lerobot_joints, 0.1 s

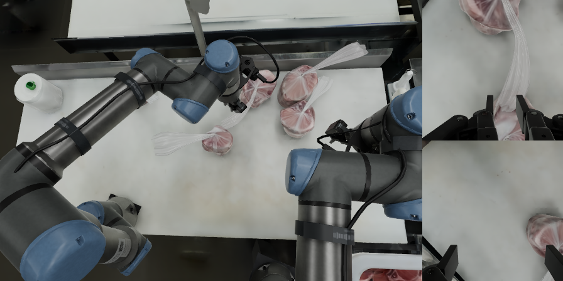R joints -76 -81 -102 -88 90 -150, 443 -328 300, -1 0 -100, 28 96 -1, 87. L joints -106 -103 -98 -69 90 8, 504 25 172, 0 0 -100, -41 -91 0, 26. Camera 230 -133 1004, 16 20 -97, 36 -92 -13
{"right_j1.pos": -75.5, "right_j2.pos": -80.5, "right_j3.pos": -101.5, "right_j4.pos": -88.4, "right_j5.pos": 89.9, "right_j6.pos": -149.7, "right_grip.pos": 99, "left_j1.pos": -105.6, "left_j2.pos": -103.3, "left_j3.pos": -97.7, "left_j4.pos": -69.2, "left_j5.pos": 90.3, "left_j6.pos": 7.5, "left_grip.pos": 30}

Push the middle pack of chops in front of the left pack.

{"right_j1.pos": -75.5, "right_j2.pos": -80.5, "right_j3.pos": -101.5, "right_j4.pos": -88.4, "right_j5.pos": 89.9, "right_j6.pos": -149.7, "right_grip.pos": 100, "left_j1.pos": -103.6, "left_j2.pos": -93.6, "left_j3.pos": -109.2, "left_j4.pos": -67.1, "left_j5.pos": 90.1, "left_j6.pos": 27.2, "left_grip.pos": 29}
